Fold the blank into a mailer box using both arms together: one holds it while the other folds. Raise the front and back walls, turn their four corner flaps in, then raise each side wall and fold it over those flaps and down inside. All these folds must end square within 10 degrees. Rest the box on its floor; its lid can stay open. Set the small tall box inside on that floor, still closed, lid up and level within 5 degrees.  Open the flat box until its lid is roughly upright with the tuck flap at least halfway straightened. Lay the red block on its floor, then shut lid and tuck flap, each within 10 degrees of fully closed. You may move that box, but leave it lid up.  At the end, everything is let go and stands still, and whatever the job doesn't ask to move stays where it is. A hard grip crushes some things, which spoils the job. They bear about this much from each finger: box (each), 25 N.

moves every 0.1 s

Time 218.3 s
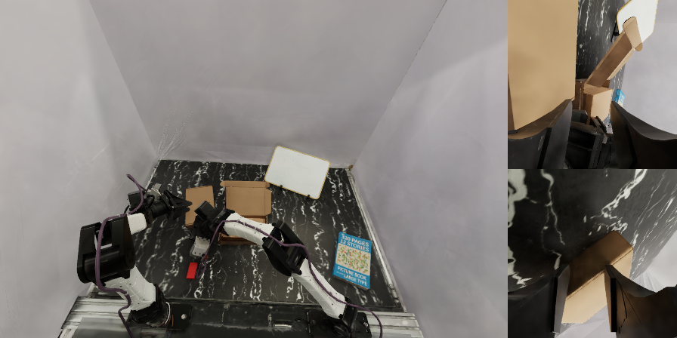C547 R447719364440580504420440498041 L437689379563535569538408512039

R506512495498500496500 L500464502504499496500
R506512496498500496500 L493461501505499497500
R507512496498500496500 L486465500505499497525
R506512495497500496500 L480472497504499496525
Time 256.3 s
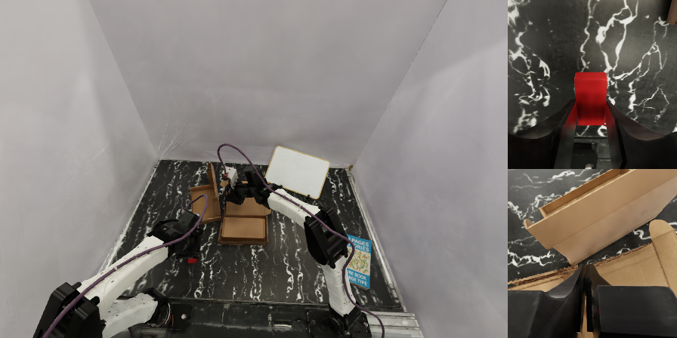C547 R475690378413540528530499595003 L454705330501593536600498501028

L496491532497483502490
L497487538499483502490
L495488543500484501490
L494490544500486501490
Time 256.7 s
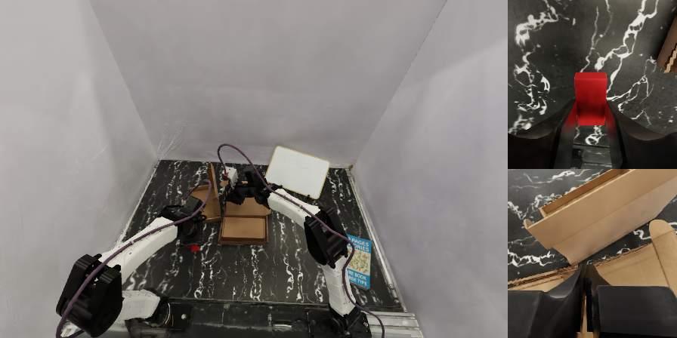C547 R475690378413540528530499595003 L453704343495595532599499517029

L492492543500488501490
L490494544500491502490
L488495545501494502490
L485496546500496502490
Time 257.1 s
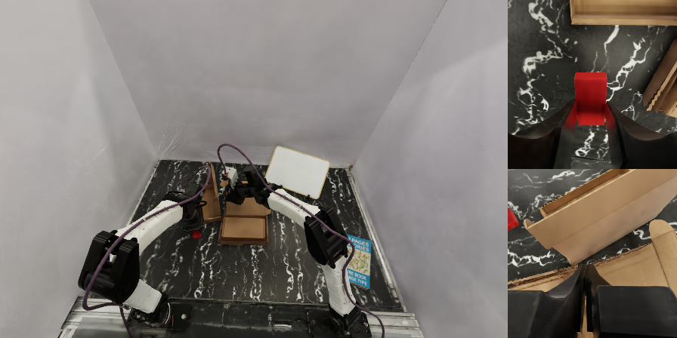C547 R475690378413540528530499595003 L451703357492595530597500526028

L488496534
L488496535
L489497536501501501490
L487497545
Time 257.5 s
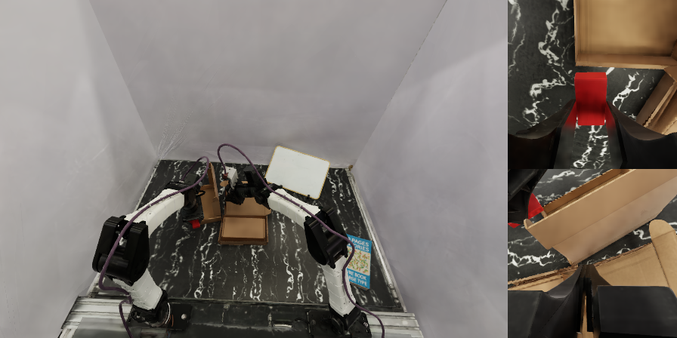C547 R475690378413540528530499595003 L448703368490595531596501529029

L489499536
L492501535
L495503536500502500490
L495504542
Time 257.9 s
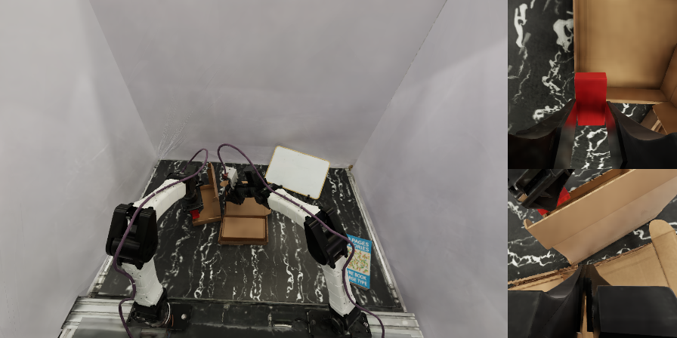C547 R475690378413540528530499595003 L445704380489594532596501529029

L497512541500501499490
L500517534
L503517527
L505517521
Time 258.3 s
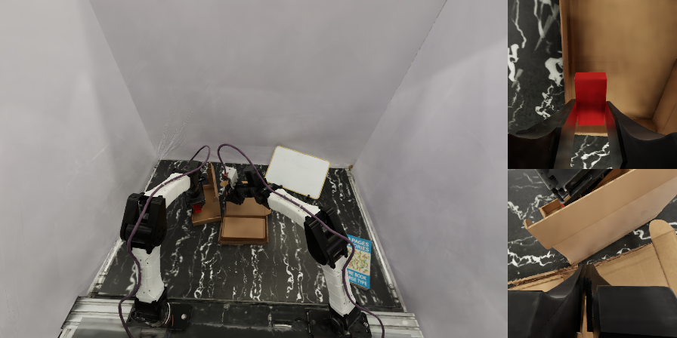C547 R475690378413540528530499595003 L445711389489595530595502530029

L504514518
L504512515503502499490
L504511514503502499490
L504506511502502499490
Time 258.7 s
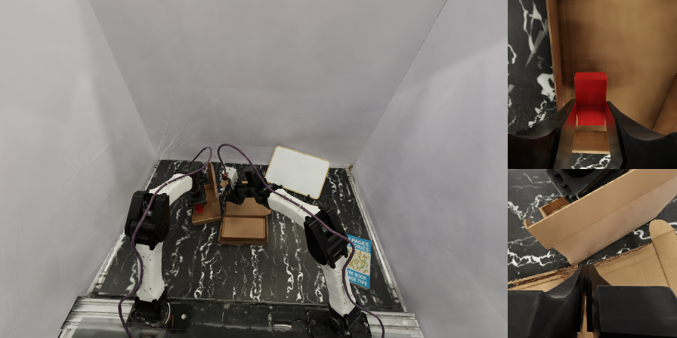C547 R475690378413540528530499595003 L445715392489594531595501530029

L504507507
L503509504
L503510504
L502512502
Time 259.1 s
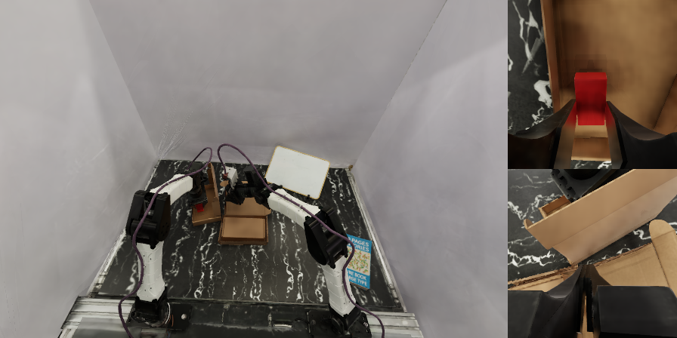C547 R475690378413540528530499595003 L446716394489594532595500530029

L502512500
L502512498
L502511498
L502510498
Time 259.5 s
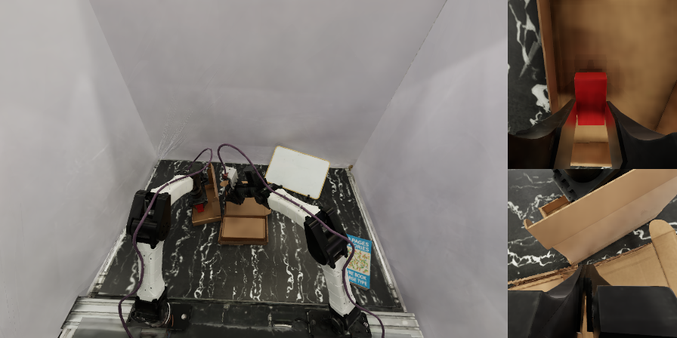C547 R475690378413540528530499595003 L446717394490594533595500530029

L502509498
L502508497
L502508497
L501507497
L501507497
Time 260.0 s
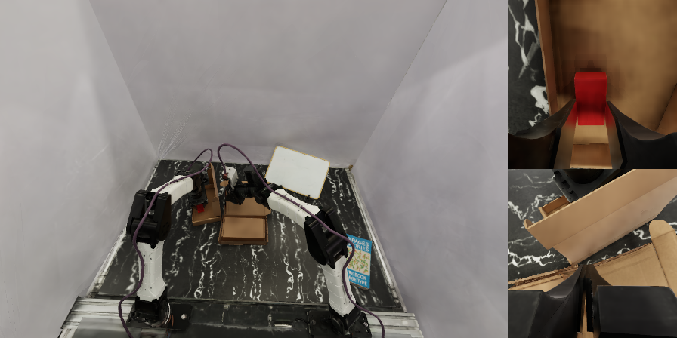C547 R475690378413540528530499595003 L446718394490594533595500530029

L501506497
L501505498
L501502499
hold
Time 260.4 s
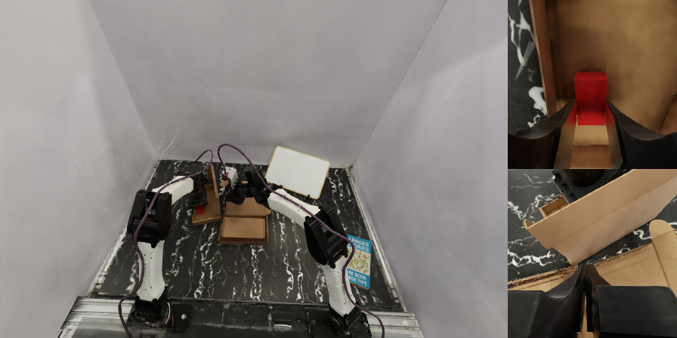C547 R475690378413540528530499595003 L446719394490594532596500529029

hold
L500501498499500500517
L500501497498500500517
L500494496498500500514
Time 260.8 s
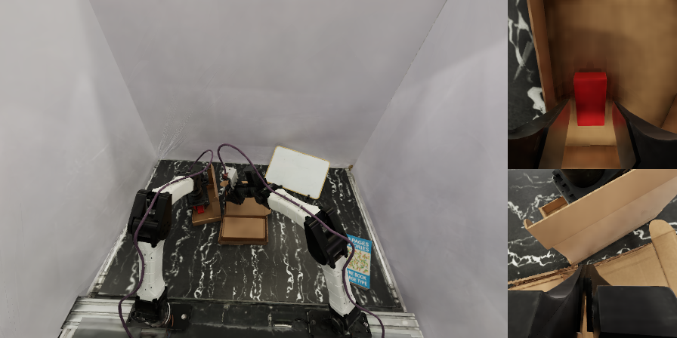C547 R475690378413540528530499595003 L446719393491594531596500529043

L500486496
L500470499501501499500
L500455504504501497500
L501454508506501496500
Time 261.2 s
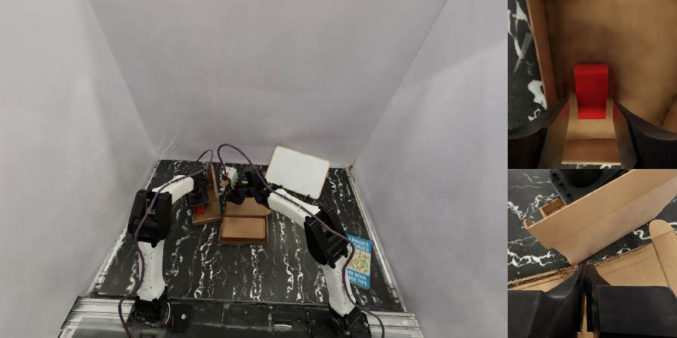C547 R475690378413540528530499595003 L447718392492595529596500528044

L498450507511501492500
L493450502514501488500
L486456495517501483500
L483463492519502480500
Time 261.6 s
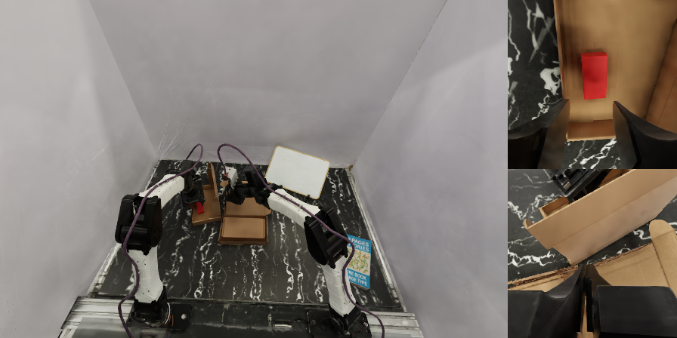C547 R475690378413540528530499595003 L444709391500594535596490527044

L485472494521502478462
L488476498522503477462
L490481500523503477474
L490483501524502476500
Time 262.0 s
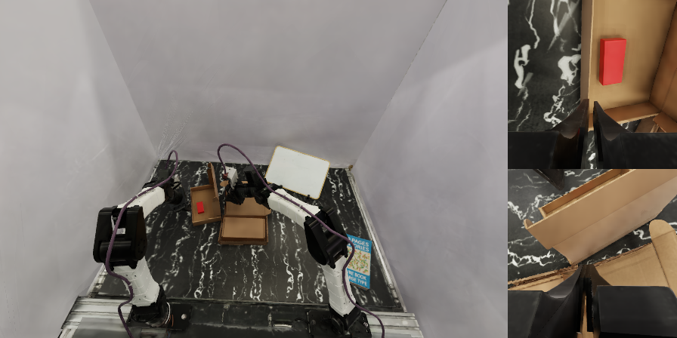C547 R475690378413540528530499595003 L436706384521586547589463528003

L489486501524501476500
L489487502524500477500
L493489505523500478500
L497490508522500480500
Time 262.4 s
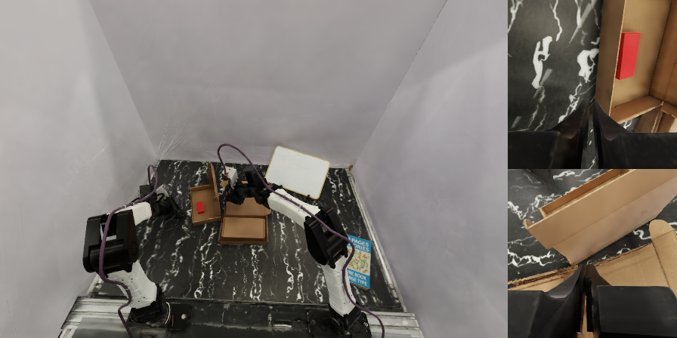C547 R475690378413540528530499595003 L430710380534575557578444527003

R498501500499499500500 L503494511520499481500
R497502501 L506501511517499483500
R490502503 L511505510512499485500
R484503505498499498500 L514504510509499488500
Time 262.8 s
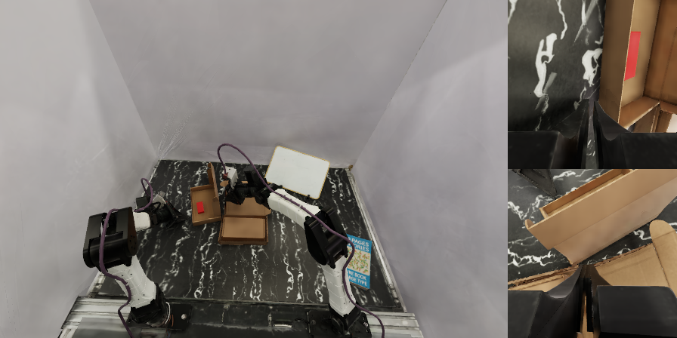C547 R475689378413540528530498595003 L430715379544562565567429522003

R473503505498499497500 L514495513509500492500
R465510501498499496500 L514490514508500495500
R461523492496499493500 L512489511506501496500
R460530488495500491500 L512490508504502497500
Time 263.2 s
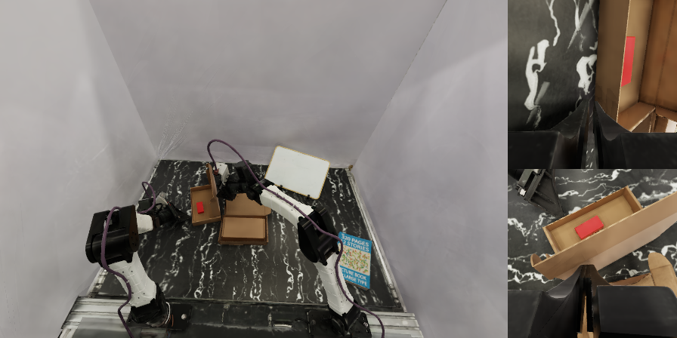C547 R465686379412539526527496596003 L432715381545557568564426520003

R463534489495502490500 L506493503502502497500
R465535492495503490500 L501494499501503497500
R470540493495504490500 L488493496499502499500
R472544495495504490500 L475491494498502500500
